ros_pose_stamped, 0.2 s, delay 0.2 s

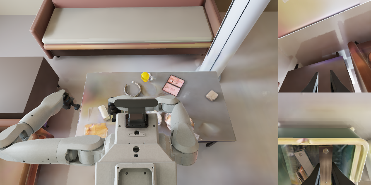R 406 198 34, -1 -1 -100, -9 100 -1, 16. L 422 558 152, 7 15 -99, -92 38 0, 18. Camera -168 -16 1382, 50 1 -86, 0 -100 -1
right_pose: {position: {x: 0.4055, y: 0.1980, z: 0.0342}, orientation: {x: 0.043, y: -0.999, z: 0.004, w: 0.005}}
right_gripper: {position: 0.0161}
left_pose: {position: {x: 0.4216, y: 0.5580, z: 0.1516}, orientation: {x: -0.553, y: 0.829, z: 0.044, w: 0.070}}
left_gripper: {position: 0.0176}

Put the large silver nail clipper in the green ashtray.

right_pose: {position: {x: 0.4053, y: 0.1985, z: 0.0345}, orientation: {x: 0.044, y: -0.999, z: 0.000, w: 0.006}}
right_gripper: {position: 0.0314}
left_gripper: {position: 0.0175}
